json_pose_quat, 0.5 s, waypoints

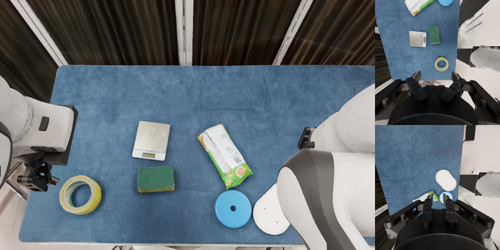R 342 -252 257, 3 0 -100, -100 -2 -3, 29. L 336 252 305, 1 1 -100, -100 2 -1, 85. Camera 184 -13 848, 39 1 -92, 3 -100 0
{"right": {"position": [0.342, -0.252, 0.257], "rotation": [0.010, -0.714, 0.700, -0.011], "gripper": 0.029}, "left": {"position": [0.336, 0.252, 0.305], "rotation": [0.008, -0.701, 0.714, -0.002], "gripper": 0.085}}

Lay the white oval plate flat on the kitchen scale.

{"right": {"position": [0.362, -0.290, 0.104], "rotation": [0.002, -0.730, 0.684, -0.006], "gripper": 0.026}}
